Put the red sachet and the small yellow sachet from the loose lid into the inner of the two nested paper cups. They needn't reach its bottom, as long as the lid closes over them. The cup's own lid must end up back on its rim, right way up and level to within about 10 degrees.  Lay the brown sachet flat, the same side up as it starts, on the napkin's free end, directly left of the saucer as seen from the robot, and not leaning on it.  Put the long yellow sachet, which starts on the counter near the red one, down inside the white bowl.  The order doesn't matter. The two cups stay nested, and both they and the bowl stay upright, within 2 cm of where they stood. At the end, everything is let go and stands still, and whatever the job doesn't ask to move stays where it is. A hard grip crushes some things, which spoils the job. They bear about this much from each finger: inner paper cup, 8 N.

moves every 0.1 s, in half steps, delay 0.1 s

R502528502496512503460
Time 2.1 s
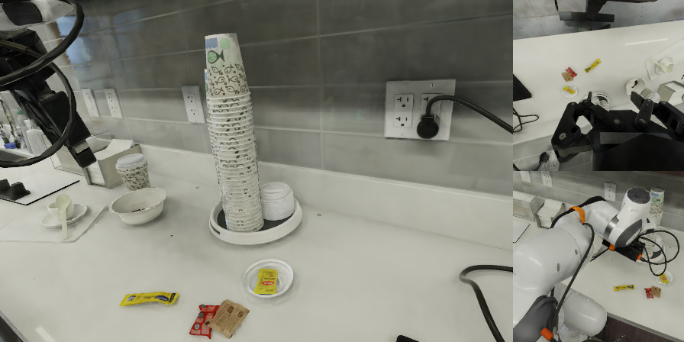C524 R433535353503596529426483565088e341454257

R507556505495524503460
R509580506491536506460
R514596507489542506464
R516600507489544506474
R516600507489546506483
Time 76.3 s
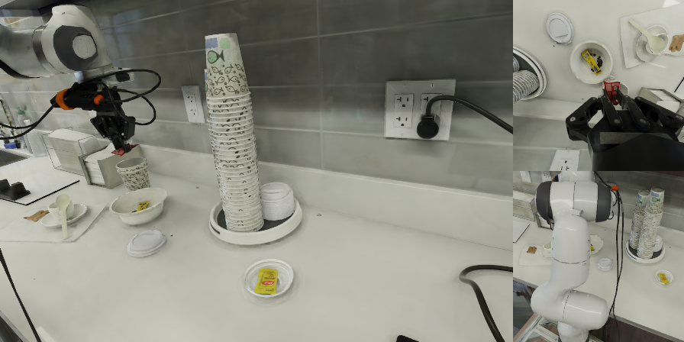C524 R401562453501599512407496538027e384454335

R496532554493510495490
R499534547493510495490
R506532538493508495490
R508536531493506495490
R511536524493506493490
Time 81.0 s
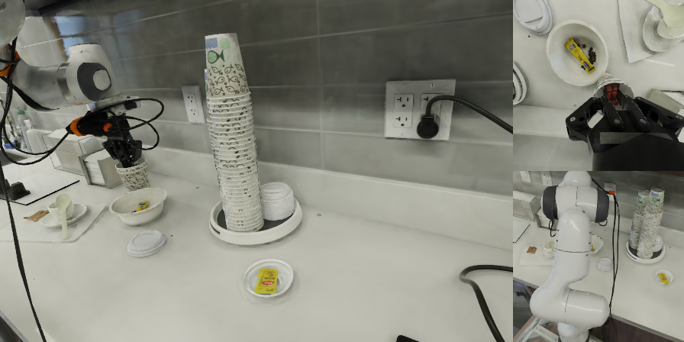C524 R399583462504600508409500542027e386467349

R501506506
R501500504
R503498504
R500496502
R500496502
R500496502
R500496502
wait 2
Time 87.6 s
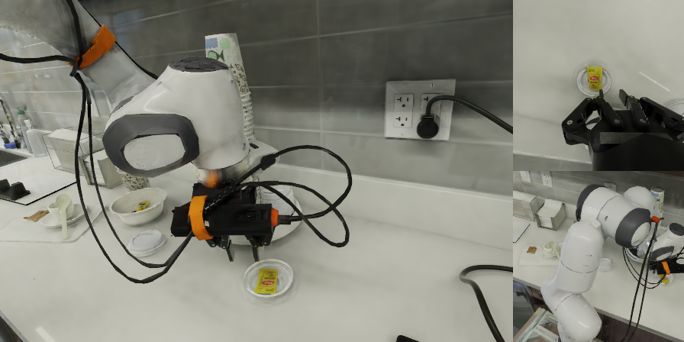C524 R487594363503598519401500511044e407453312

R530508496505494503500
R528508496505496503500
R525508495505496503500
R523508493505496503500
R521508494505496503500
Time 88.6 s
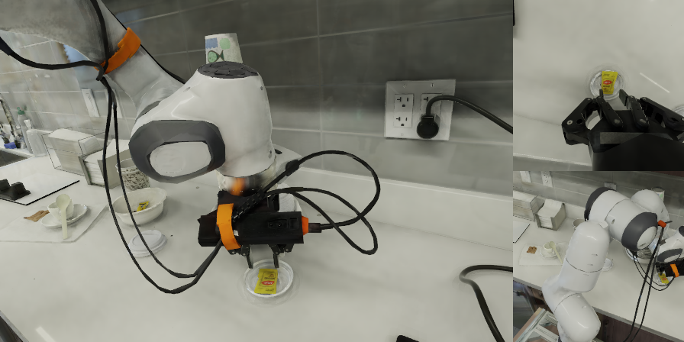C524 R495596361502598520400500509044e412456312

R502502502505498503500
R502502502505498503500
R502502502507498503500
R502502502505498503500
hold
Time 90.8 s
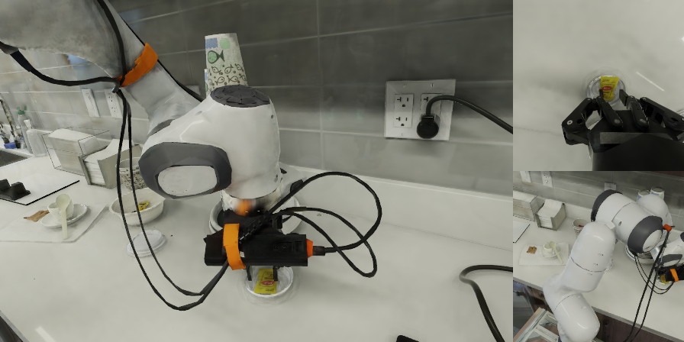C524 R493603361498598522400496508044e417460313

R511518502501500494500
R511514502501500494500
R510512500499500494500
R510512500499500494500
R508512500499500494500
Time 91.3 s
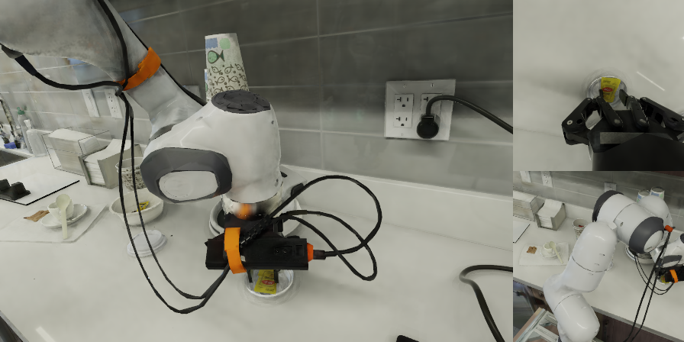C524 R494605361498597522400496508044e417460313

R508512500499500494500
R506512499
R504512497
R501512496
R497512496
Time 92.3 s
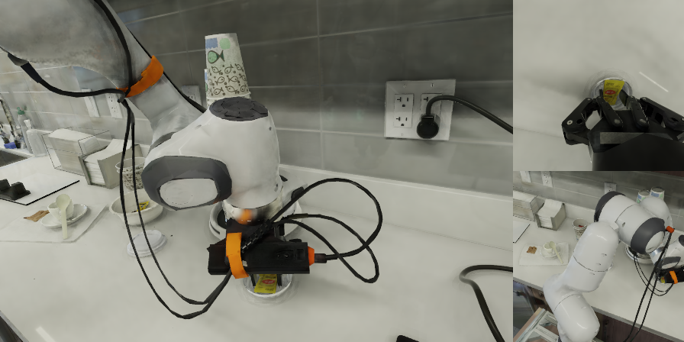C524 R495607361501598522400499508044e419462314

R498494498
R498494498
R498494498
R498494498
R498494498
R498494498
R498494498
R498494498500500500460
R498494498500500500460
R498496498500500500460
R495498497500500500467
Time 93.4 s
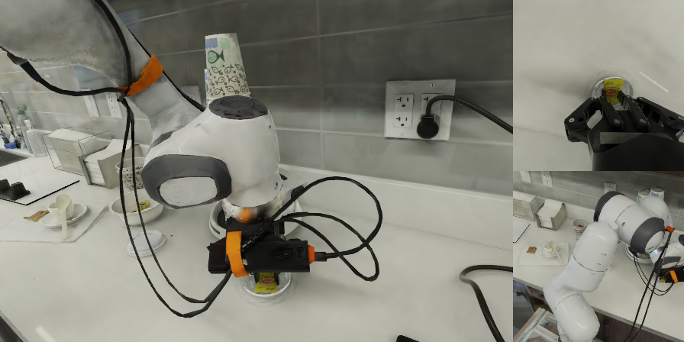C524 R495606361501597522400499508032e419462314

R497498496500500500468
R497498496500500500468
R497498496500500500469
R498498498
hold
hold
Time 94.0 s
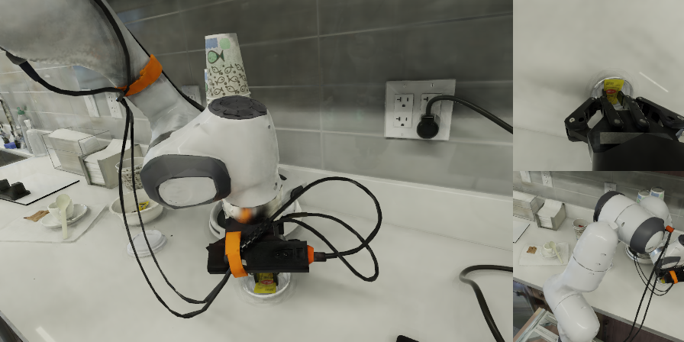C524 R495606361501598522400499508031e418461314

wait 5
R500472500
R500446500
R498422500
R496406499498502502490
R491400496
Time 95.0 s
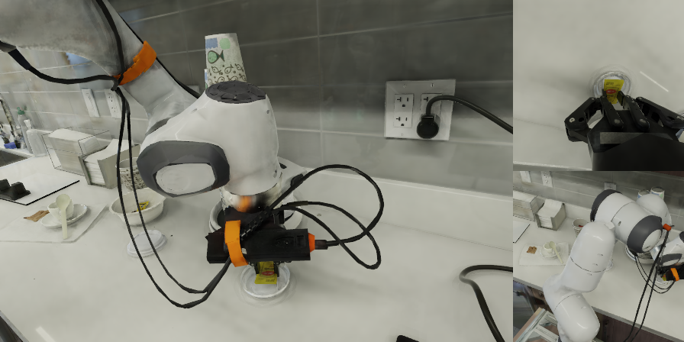C524 R496598362502597523400500507031e414458312

R489402494495504503490
R486408493495504503490
R486412493495504503490
R479424496495504503490
R471434500495504503490
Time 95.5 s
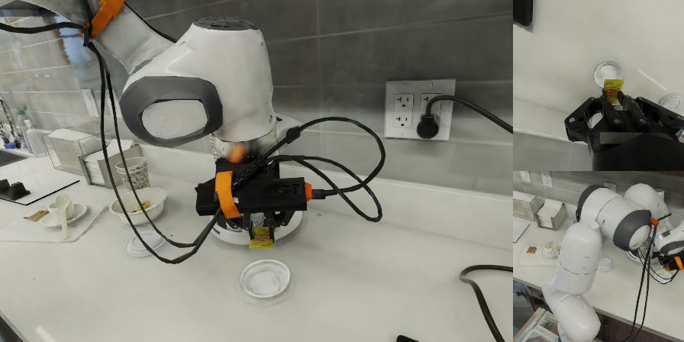C524 R495580362502597523400500508031e404451309

R455448507491506504490
R442456514489508504490
R429468520488510502490
R419476524488510502490
R415484525488510502490
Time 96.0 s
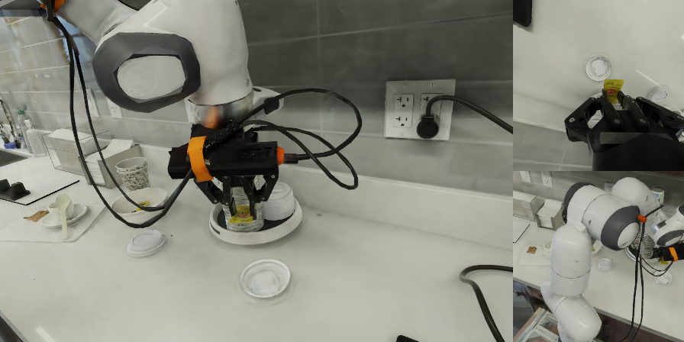C524 R487572366501598521400499510031e396447307

R413490526488510502490
R416492527488510502490
R418494531488510502490
R422494536488510502490
R425494542488510500490
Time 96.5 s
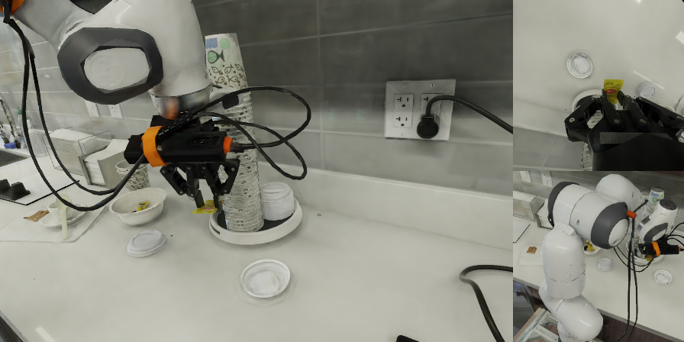C524 R470571373499599515401497514031e388444306

R430494547488510500490
R432494548488510500490
R435494554490510500490
R440494555490510500490
R442494558490510500490
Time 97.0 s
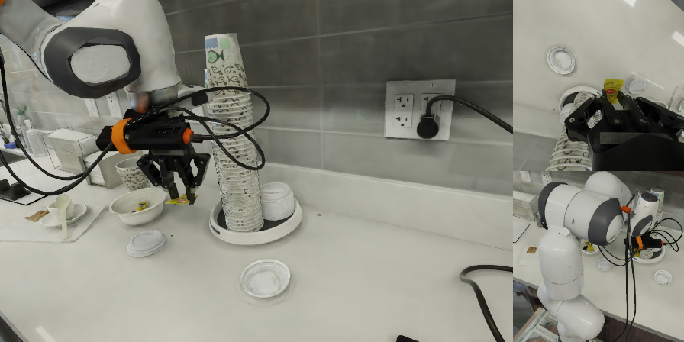C524 R456571383499599511402497518031e384443307

R445494562488510500490
R450492567490510500490
R455492572490510500490
R458494578490510500490
R461498581490510502490
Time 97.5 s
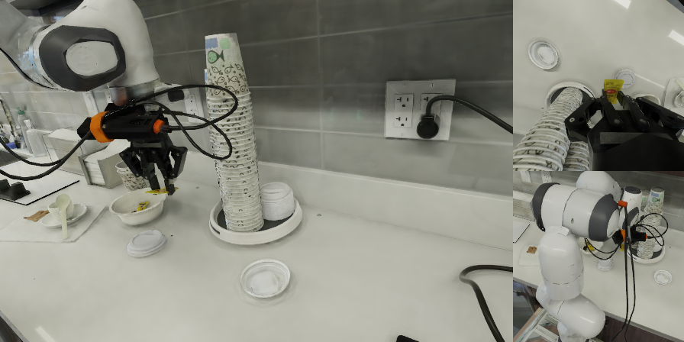C524 R444569394498600507403497522031e382444309

R464504587490510502490
R467506588488510502490
R467508590488510502490
R467508592488510502490
R466508595488510502490
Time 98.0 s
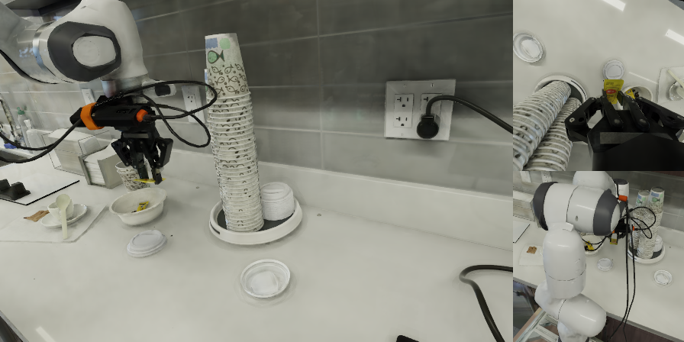C524 R434568407497600503403497526031e384445314

R466508595488510502490
R466508595488510500490
R466508595490510500490
R466510595490510500490
R466510595490510502490
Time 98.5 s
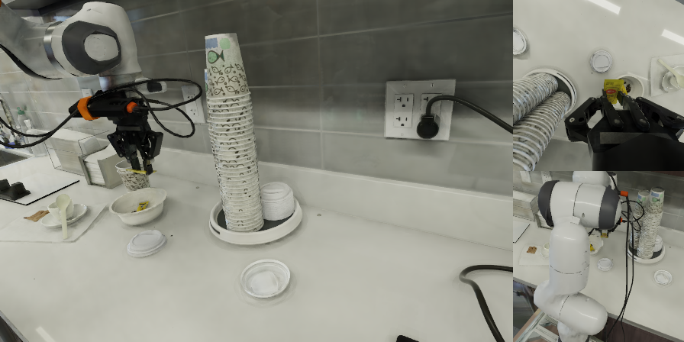C524 R424567421496600498404497529031e387449322

R466510595488510502490
R466510597488512502490
R465512599488512500490
R465512599490512500490
R465514599490510500490
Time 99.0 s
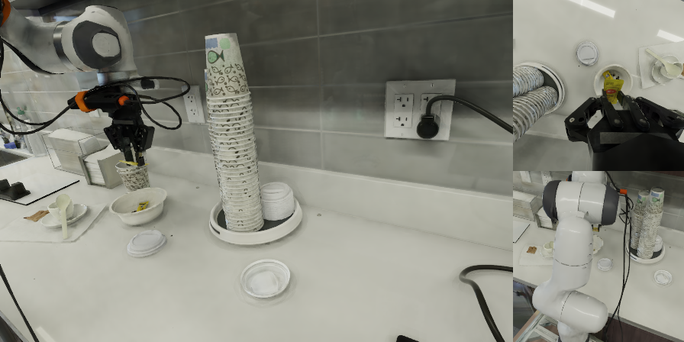C524 R415567434494600494406497533031e389454332

R464514597490510500490
R466514597490512500490
R466514597490512500490
R482516575490510500490
R486518570492510500490
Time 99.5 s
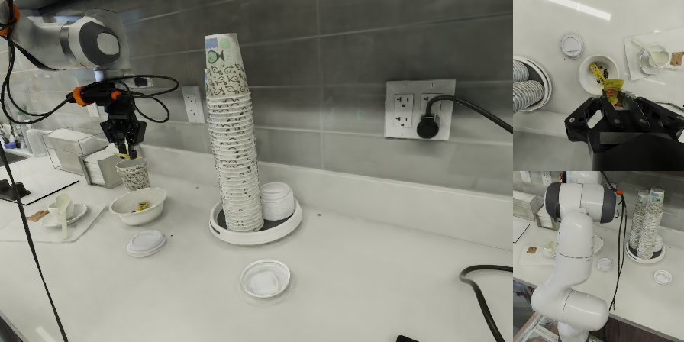C524 R406566447493599491407497536031e389460341

R489518566492510500490
R490516563492510500490
R496516552493510497490
R497518547493508497490
R500518541493508497490
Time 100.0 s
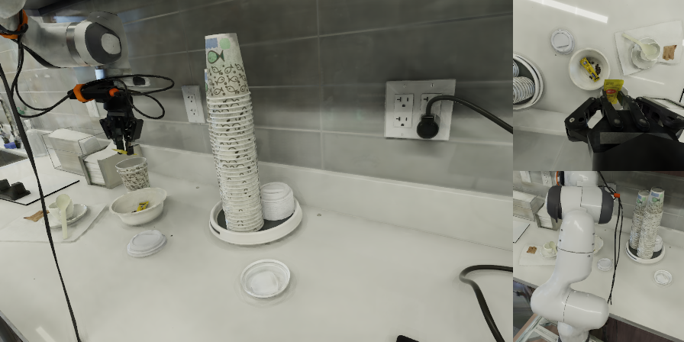C524 R401566455491599488407497538031e389467349

R502518538493508497490
R503518536495508497490
R505518534495508497490
R506518531495508497490
R506518529493508497490
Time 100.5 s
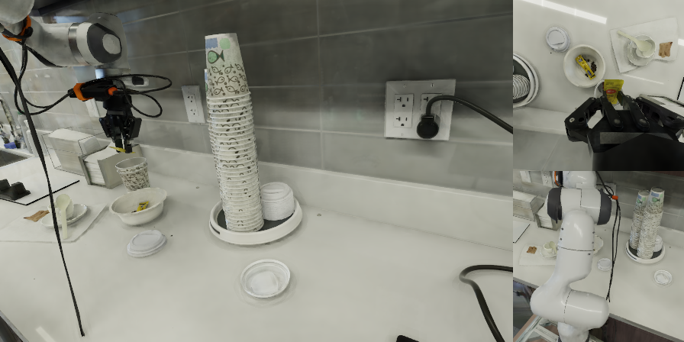C524 R398566460491599487408496539031e389471353

R507520527495508497490
R511520522495508495490
R514522518495508495490
R517520513495508495490
R519520513495508497490
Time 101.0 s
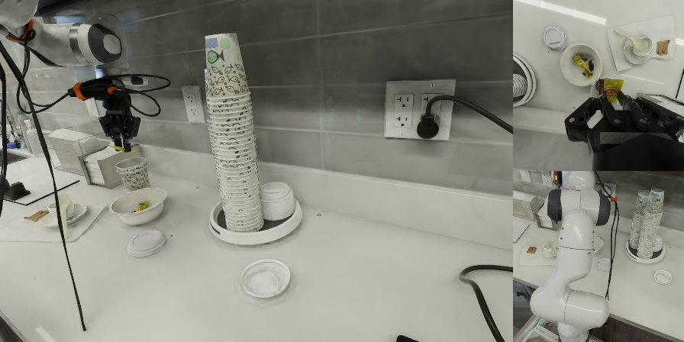C524 R396566462490599486408497539031e389474355

R518518511497508496490
R518520511497506496490
R516518509497506496490
R512512508
R505504505
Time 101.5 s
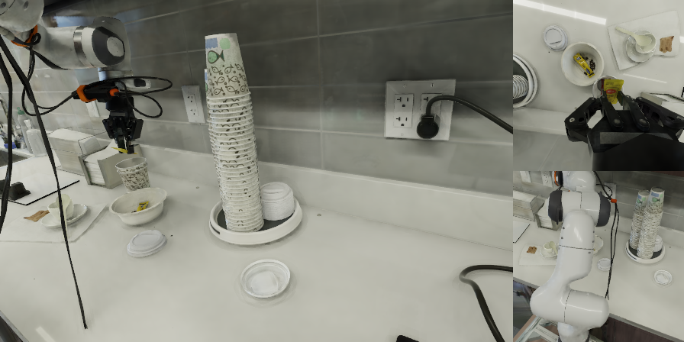C524 R399568463492598485409499542031e389476357

R501498504
R498494500
R498494498
R497496496
R497498496
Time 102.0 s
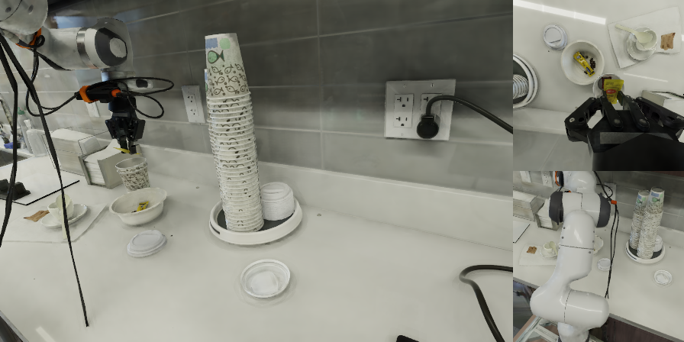C524 R399568464492599485409499542031e389478358

R499498496
R499498496
R501498496
R501498496
R501500496
R499518496
R499538494
R499554496
R500560500
R502558508
R502544512
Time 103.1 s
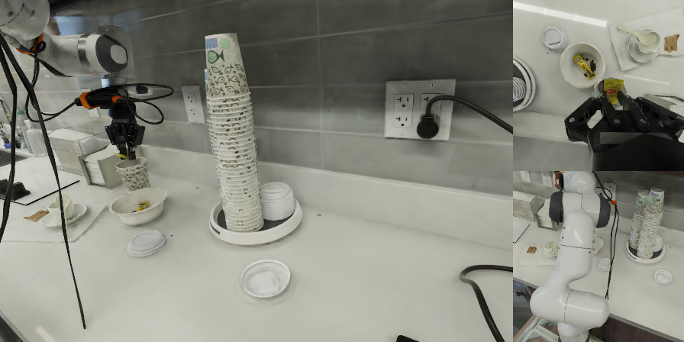C524 R398574461491598482409500542031e390478358

R502538512
R503532514506500499490
R503532514506500499490
R503534514506500499490
R503534514506500499490
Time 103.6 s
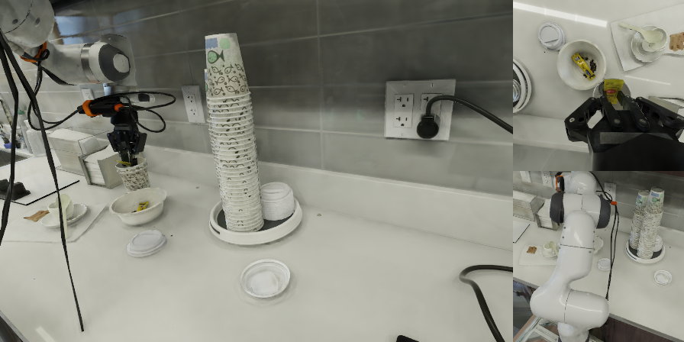C524 R398578461492598482409500542031e390480359

R501536514506500499490
R501530514506500499490
R501524514506500499490
R501518514506500499490
R503516514506500499490
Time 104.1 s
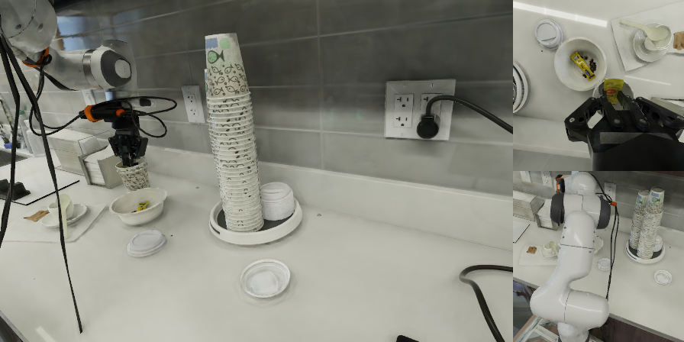C524 R398581461492598483409500542031e390481359

R502512510
R501510506
R500504502
hold
hold
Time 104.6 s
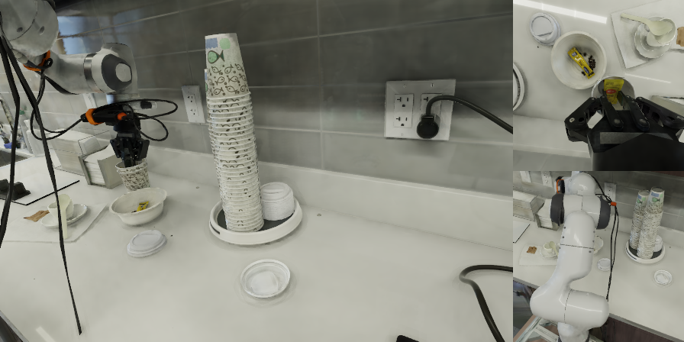C524 R399583463492598485409499542031e390481360

hold
R500498500500500500514
R500498500500500500513
R500496500500500500513
R500496500500500500507
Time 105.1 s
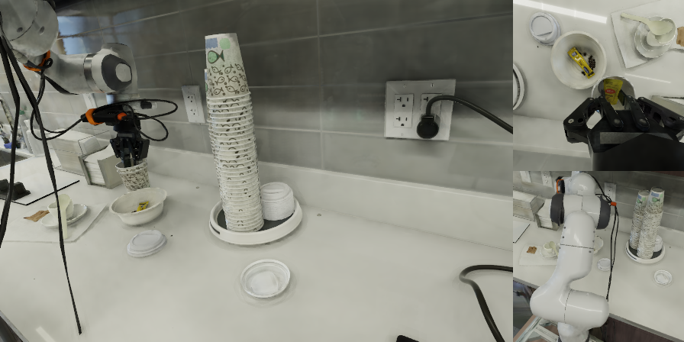C524 R399583463492598485409499542044e390481360

R500470500
R500444500
R500422502502496500500
R500410498504492499500
R498416498510480498500
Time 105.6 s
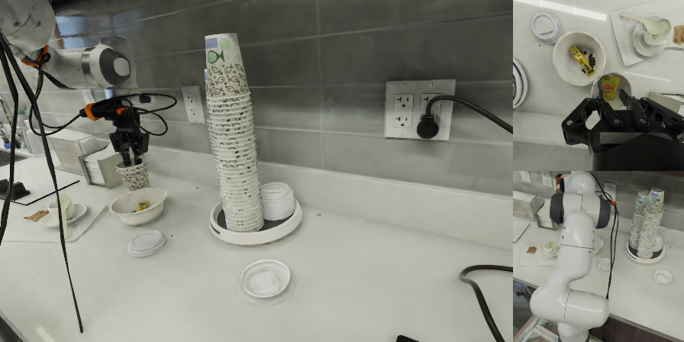C524 R399576465493599488409499542044e389479358

R497430496516468497500
R497444496519458494500
R497454496525454491500
R496470491517466495500
R496482482510478498500
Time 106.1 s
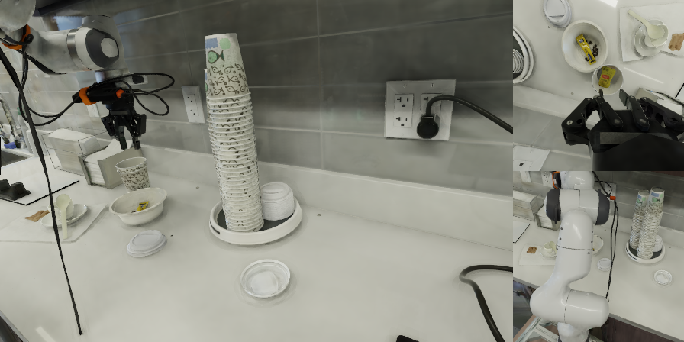C524 R399566469499600500403499522044e388472354

R498490480502488500500
R501496484500492502500
R500496488500494502500
R498496490500494502500
R500494492
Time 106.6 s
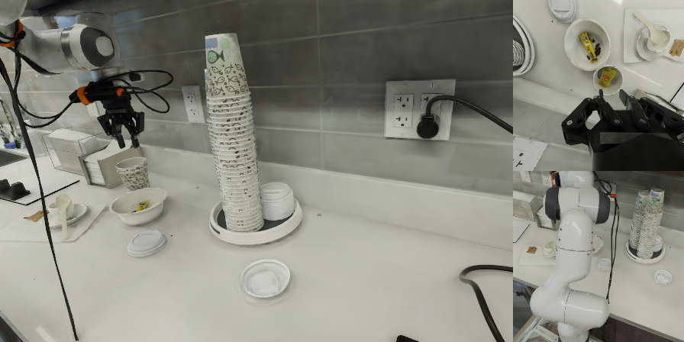C524 R399565467499600501402499518044e388469351

R499494494
R499496496
hold
hold
hold
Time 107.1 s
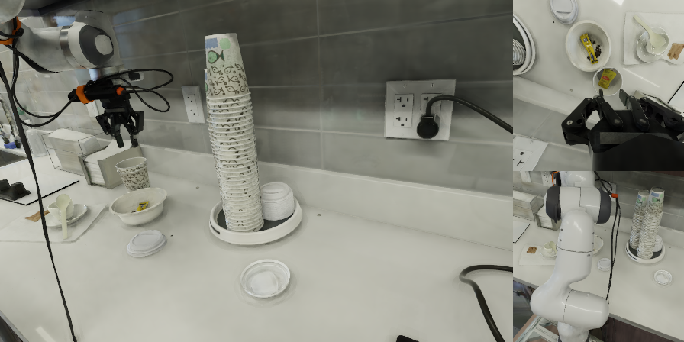C524 R399565466499600501401499517044e388468350

hold
hold
R510510480500500500540
R520518455500500500540
R527526431500500500540
R530528414500502500533
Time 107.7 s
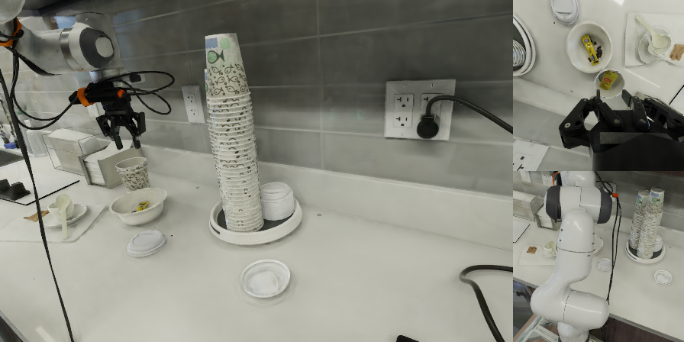C524 R401567463499600501401499516065e389466348

R528524407500502500524
R524522405500502502515
R520520406500500502506
R518520407
R516520409
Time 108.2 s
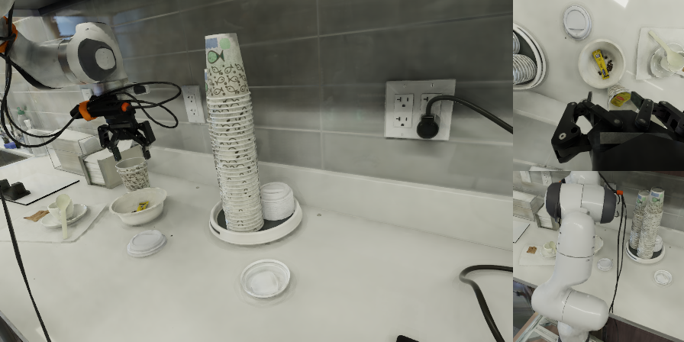C524 R408574447501600500401501516088e390459340

R516520409
R519518411503504505500
R521518412503504505500
R522518414
R524516418
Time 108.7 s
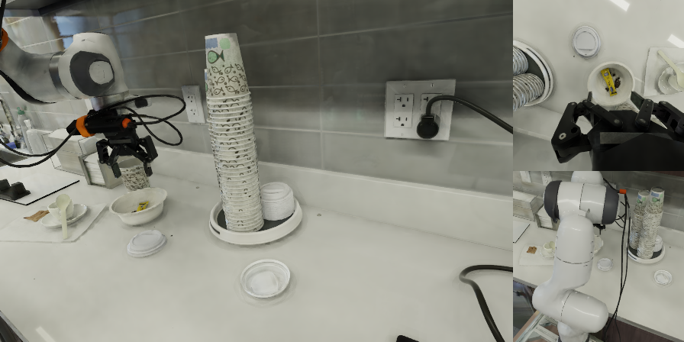C524 R413580431500600500401500516088e389454332

R523516420
R523516420
R523514422
R523514422
R526516425
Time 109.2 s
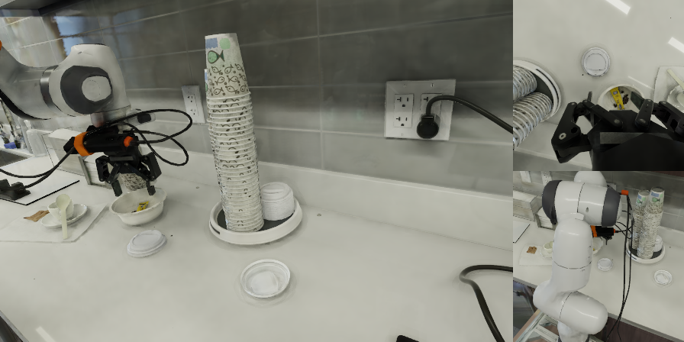C524 R419586415500600500401500516088e388450325

R523516432
R517510452
R513512465
R510512478
R509514484
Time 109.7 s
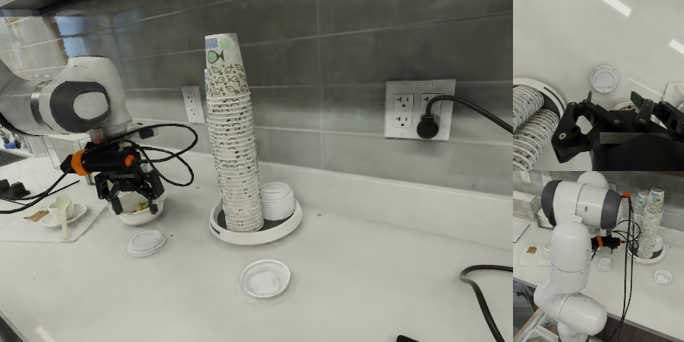C524 R422591404500600500401500516088e388449322

R510512488
R509512496
R509510502
R507512507
R508514511
